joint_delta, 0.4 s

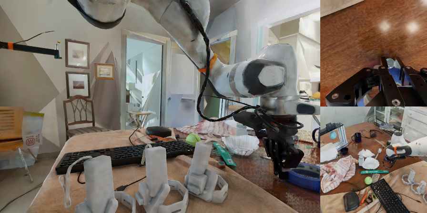R joints -10 57 -17 -73 15 135 17, 718 -293 20, 9 -8 -99, 72 70 1, 18. Camera 173 -392 228, 66 75 -7, 75 -66 3

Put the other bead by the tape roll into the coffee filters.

R538421497481467456480482
